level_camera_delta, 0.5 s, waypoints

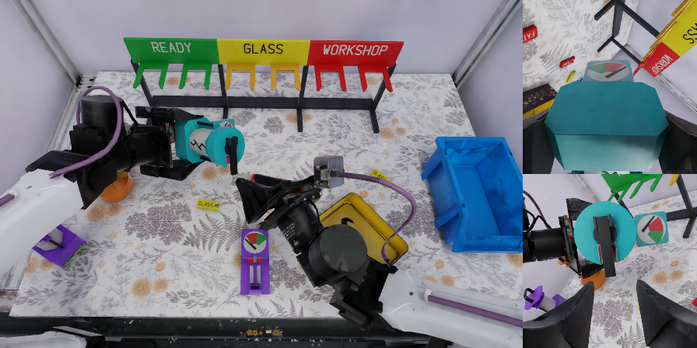R -11 469 258, -49 -10 87, 70 55 46, 41. L -128 513 376, 50 57 65, -2 -74 67, 82. Camera 708, 0 87 50, 100 -1 0

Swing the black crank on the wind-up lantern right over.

R485509493513497495499 L501498500500500499459
